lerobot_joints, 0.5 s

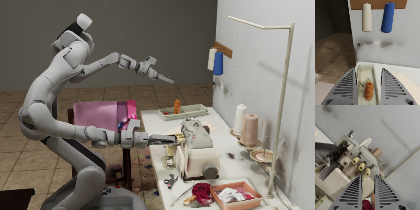R joints -104 -49 -8 -128 -12 -6 -39, 424 -265 184, 99 4 -10, 10 -71 70, 36. L joints 83 31 -38 -141 -60 51 23, 514 463 272, 88 19 -43, 21 -98 0, 73. Camera 213 -1733 904, 9 93 -34, 99 -10 0
{"right_j1.pos": -104.4, "right_j2.pos": -48.7, "right_j3.pos": -8.1, "right_j4.pos": -128.2, "right_j5.pos": -11.9, "right_j6.pos": -5.7, "right_j7.pos": -38.8, "right_grip.pos": 30, "left_j1.pos": 83.4, "left_j2.pos": 30.6, "left_j3.pos": -37.6, "left_j4.pos": -141.0, "left_j5.pos": -60.1, "left_j6.pos": 50.6, "left_j7.pos": 23.5, "left_grip.pos": 61}

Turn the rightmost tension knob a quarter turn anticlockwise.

{"right_j1.pos": -100.9, "right_j2.pos": -48.3, "right_j3.pos": -9.2, "right_j4.pos": -126.7, "right_j5.pos": -11.3, "right_j6.pos": -6.3, "right_j7.pos": -37.3, "right_grip.pos": 30, "left_j1.pos": 83.3, "left_j2.pos": 30.6, "left_j3.pos": -37.7, "left_j4.pos": -141.0, "left_j5.pos": -60.2, "left_j6.pos": 50.9, "left_j7.pos": 23.5, "left_grip.pos": 62}
